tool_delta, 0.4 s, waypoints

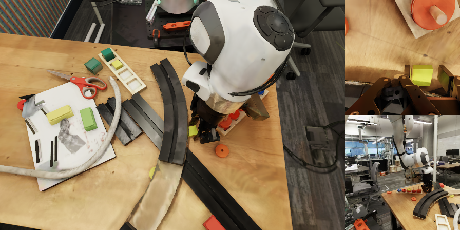R 68 519 218, -20 98 -4, 21 0 -98, 40. Camera 535, 0 89 45, 100 0 0

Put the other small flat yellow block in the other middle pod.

R501498499500500499460
